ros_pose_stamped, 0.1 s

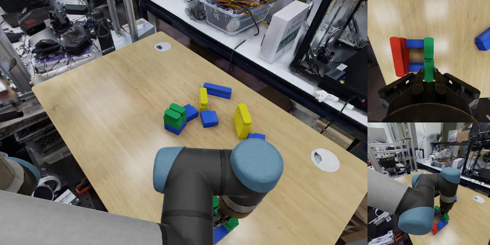R 525 -242 100, 1 0 -100, 100 0 1, 23. Camera 349 -300 671, 35 51 -79, 82 -57 0
pose: {position: {x: 0.5253, y: -0.2423, z: 0.1000}, orientation: {x: 0.708, y: 0.706, z: 0.002, w: 0.005}}
gripper: {position: 0.0228}

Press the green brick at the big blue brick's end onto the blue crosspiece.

pose: {position: {x: 0.5248, y: -0.2408, z: 0.0923}, orientation: {x: 0.707, y: 0.707, z: 0.001, w: 0.001}}
gripper: {position: 0.0000}
